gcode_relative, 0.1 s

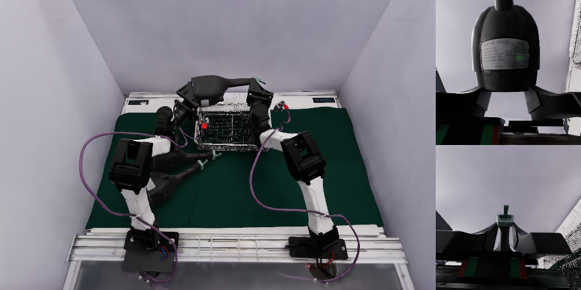R 600 -75 239, 96 -20 21, 21 1 -98, 35. L 540 185 251, 83 -55 10, 19 11 -98, 73. Camera -172 13 964, 54 6 -84, 5 -100 -4

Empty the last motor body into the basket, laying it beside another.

T1 G91 G1 X0.8 Y0.2 Z11.0 A1.0 B-3.0 C0.0 S0.0
T2 G91 G1 X0.1 Y-0.9 Z8.9 A0.5 B-2.8 C-0.1 S32.0
